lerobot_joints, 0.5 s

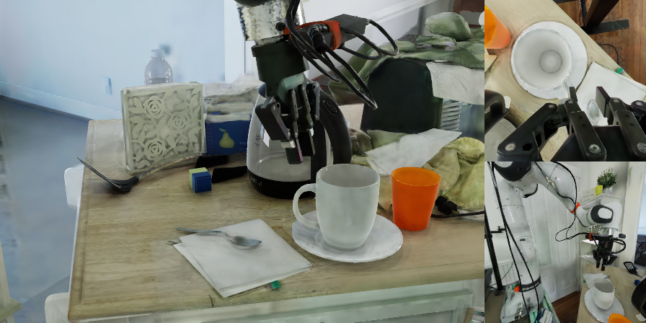R joints -7 -9 -24 -137 -11 116 -14, 339 -236 161, -26 0 -96, 15 99 -4, 30. Camera 34 573 498, 41 -83 -38, -90 -44 0
{"j1.pos": -6.6, "j2.pos": -9.3, "j3.pos": -24.1, "j4.pos": -137.4, "j5.pos": -10.9, "j6.pos": 116.3, "j7.pos": -14.2, "grip.pos": 34}

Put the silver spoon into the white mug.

{"j1.pos": -4.2, "j2.pos": 15.5, "j3.pos": -20.6, "j4.pos": -115.7, "j5.pos": -3.9, "j6.pos": 105.4, "j7.pos": -17.4, "grip.pos": 35}
